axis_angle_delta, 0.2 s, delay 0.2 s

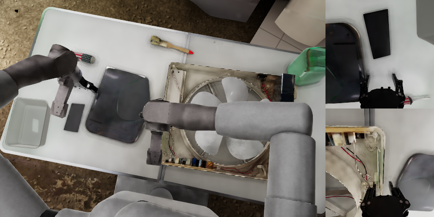R 307 58 35, 8 0 -100, -4 100 0, 37. L 389 368 15, 0 2 -100, 11 99 2, 70. Camera 159 20 1019, 20 4 -98, 19 -98 0

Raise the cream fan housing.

right position: 0.0 0.0 0.0; gripper: 0.0
left position: 0.0 0.1 0.0; rotation: 0.62 0.13 0.77 0.2; gripper: 7.0
